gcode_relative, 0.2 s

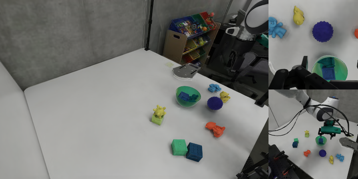R 561 -180 271, -4 -1 -100, -60 80 2, 88. Camera 297 532 639, 66 -37 -66, -48 -88 1

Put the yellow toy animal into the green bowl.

G91 G1 X-5.3 Y-38.6 Z-53.3 A-0.1 B-0.4 C4.7 S87.8
